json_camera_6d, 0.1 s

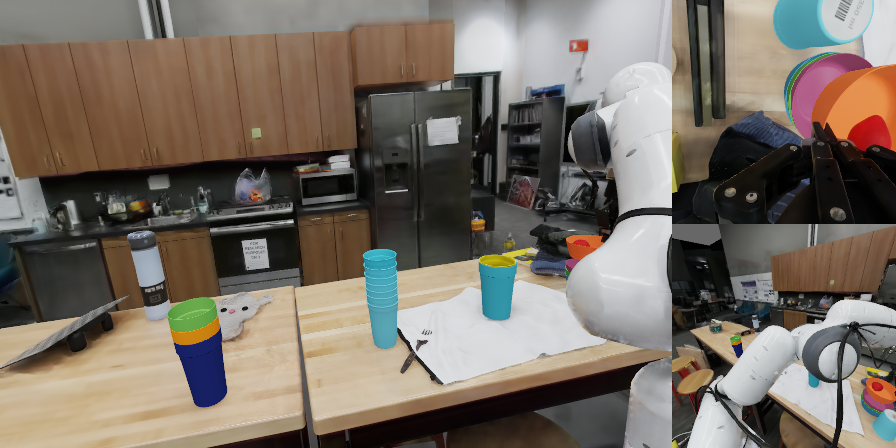R 764 42 968, -16 97 17, -95 -10 -30, 3. Camera 491, -9 -97 -24
{"arm": {"position": [0.764, 0.042, 0.968], "rotation": [0.271, 0.208, -0.940, -0.949, -0.104, -0.297], "gripper": 0.003}}

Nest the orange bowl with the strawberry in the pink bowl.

{"arm": {"position": [0.763, 0.043, 0.967], "rotation": [0.269, 0.206, -0.941, -0.950, -0.104, -0.294], "gripper": 0.000}}
